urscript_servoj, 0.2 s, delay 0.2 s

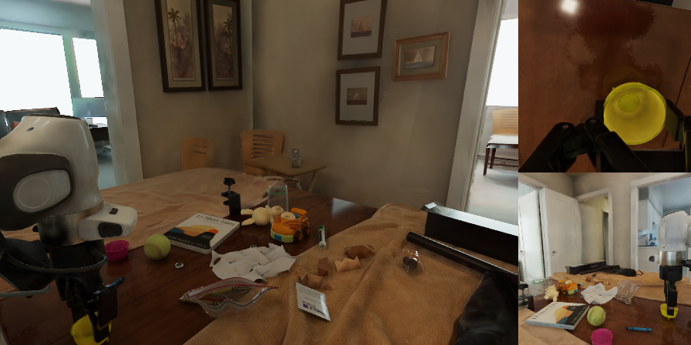R joints 46 -11 -46 -174 -34 164 18, 281 54 33, -1 0 -100, -28 96 0, 58. Camera 207 -453 415, 64 72 -26, 75 -66 -1
servoj([0.7944, -0.1950, -0.8018, -3.0419, -0.5963, 2.8626, 0.3112])
rq_move(90)

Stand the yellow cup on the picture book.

servoj([0.9328, -0.2732, -0.7838, -2.8358, -0.4110, 2.6088, 0.3033])
rq_move(202)
